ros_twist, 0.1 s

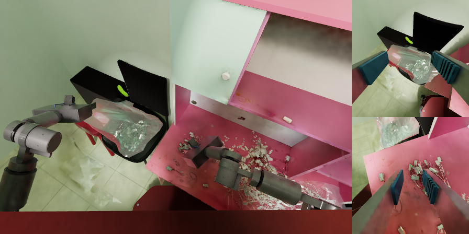R 352 -67 113, 41 35 -84, 65 -76 0, 32. L 468 373 291, 74 0 -67, 1 -100 1, 74. Base. Camera 60 -1 846, 54 -1 -84, -1 -100 0

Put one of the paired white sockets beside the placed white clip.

right_twist: {linear: {x: -0.003, y: -0.005, z: -0.009}, angular: {x: 0.06, y: -0.01, z: 0.04}}
right_gripper: {position: 0.032}
left_twist: {linear: {x: 0.000, y: 0.000, z: 0.000}, angular: {x: 0.00, y: 0.00, z: 0.00}}
left_gripper: {position: 0.074}
cmd_vel: {linear: {x: 0.000, y: 0.000}, angular: {z: 0.00}}
